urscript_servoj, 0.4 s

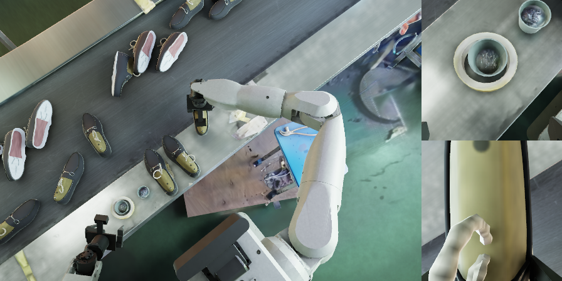R joints -70 -55 87 89 22 19 74, 621 -307 112, 6 -5 -100, 56 83 -1, 60. L joints 48 85 -79 -126 68 32 0, 433 266 139, 41 -42 -81, -71 -71 0, 89. Camera 158 -1 1404, 24 -19 -95, -62 -79 0
servoj([-1.2231, -0.9559, 1.5230, 1.5471, 0.3807, 0.3273, 1.2917]) # right
rq_move(86) # right
servoj([0.8350, 1.4885, -1.3704, -2.2063, 1.1808, 0.5609, 0.0028]) # left
rq_move(2) # left

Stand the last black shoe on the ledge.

servoj([-1.1913, -1.0390, 1.5174, 1.7422, 0.4930, 0.5004, 1.2446]) # right
rq_move(200) # right
rq_move(1) # left
